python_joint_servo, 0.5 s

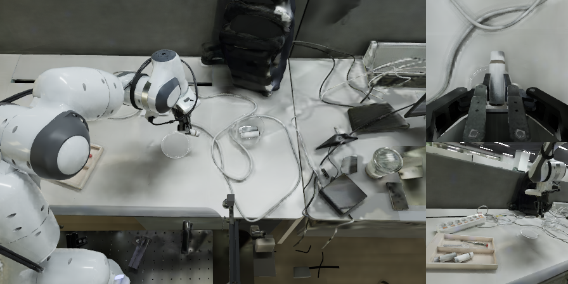R joints -1 26 -24 -117 0 136 70, 506 -270 138, -16 -14 -98, -98 8 15, 21. Camera -40 -352 1150, 44 -1 -90, 0 -100 1
arm.servo_j([-0.017, 0.449, -0.421, -2.046, 0.000, 2.370, 1.223])
arm.gripper.move(0.021)

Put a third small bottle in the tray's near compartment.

arm.servo_j([0.181, 0.250, -0.451, -2.364, -0.179, 2.531, 1.476])
arm.gripper.move(0.012)
